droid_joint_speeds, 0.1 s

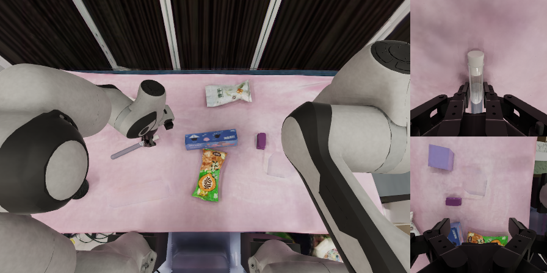R joints 0 -40 0 -153 0 113 45, 332 -252 313, -1 0 -100, -100 1 1, 85. L joints 0 20 -5 -141 32 144 -17, 416 251 24, -18 29 -94, -87 -49 1, 19. Camera 131 -13 870, 35 2 -94, 4 -100 -1

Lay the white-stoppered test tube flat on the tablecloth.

[0.00, 0.00, 0.00, 0.00, 0.00, 0.00, 0.00, 0.00, 0.00, 0.03, 0.00, 0.02, 0.00, 0.01, 0.00, 0.42]
